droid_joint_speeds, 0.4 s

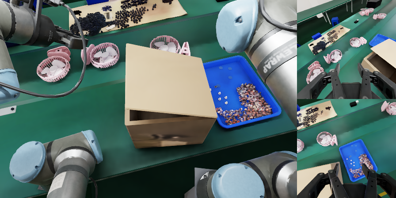R joints -69 -63 -113 -73 84 22, 420 -317 358, 39 1 -92, -3 -100 -2, 73. L joints -66 -37 -125 -73 65 42, 332 181 400, 66 -20 -73, -40 -91 -11, 60. Camera -80 -115 761, 51 12 -85, 13 -99 -7

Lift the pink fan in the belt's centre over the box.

[0.10, -0.65, 0.07, 0.29, 0.09, 0.32, 0.45, -0.03, -0.25, 0.29, -1.22, -0.35, 1.69, 0.91]
